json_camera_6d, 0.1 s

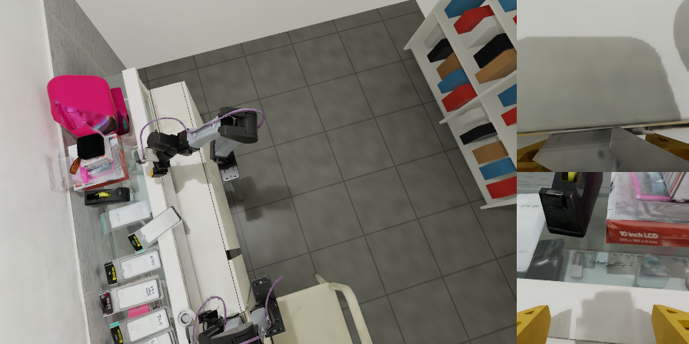R -441 -24 1170, -76 43 48, -37 -90 23, 65. L -231 608 1146, -69 30 66, -22 -95 21, 44. Camera 1418, 0 -24 -97
{"right": {"position": [-0.441, -0.024, 1.170], "rotation": [-0.531, -0.001, -0.848, -0.368, -0.901, 0.232], "gripper": 0.065}, "left": {"position": [-0.231, 0.608, 1.146], "rotation": [-0.691, -0.001, -0.722, -0.218, -0.953, 0.209], "gripper": 0.044}}

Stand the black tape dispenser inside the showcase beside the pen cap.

{"right": {"position": [-0.461, -0.012, 1.160], "rotation": [-0.533, -0.081, -0.842, -0.238, -0.941, 0.240], "gripper": 0.065}, "left": {"position": [-0.231, 0.612, 1.141], "rotation": [-0.690, 0.005, -0.724, -0.252, -0.939, 0.233], "gripper": 0.041}}
